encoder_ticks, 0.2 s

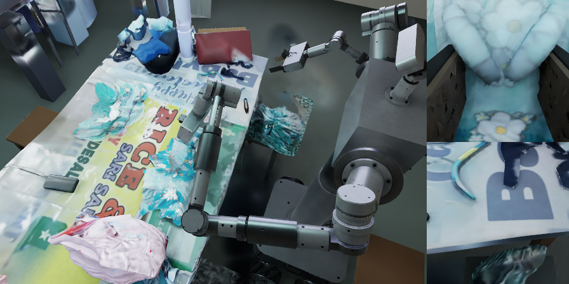R joints 60 -106 -67 -134 31 55 -10, 368 -446 185, 79 -1 -62, -2 -100 0, 78. L joints 17 72 -45 -94 -62 100 -70, 534 178 299, 30 -2 -96, -8 -100 0, 31. Camera 207 722 1176, 22 -52 -83, -92 -38 0
2733,845,1281,519,2399,2674,1935,78,2237,2866,1538,982,1341,3186,1247,31

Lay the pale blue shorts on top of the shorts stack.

2733,845,1281,519,2399,2674,1935,78,2259,2867,1553,980,1359,3158,1251,0
